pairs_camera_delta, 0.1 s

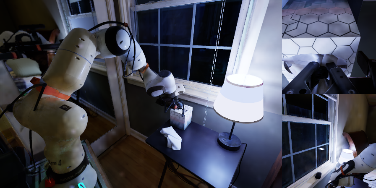R 252 104 1011, 36 64 68, -72 -27 64, 46. Camera 686, -7 -88 -46

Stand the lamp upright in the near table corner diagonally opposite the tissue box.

position x=-4 y=-2 z=-4 rotation rx=+0.0 ry=-0.2 rz=+0.5 grip=-1
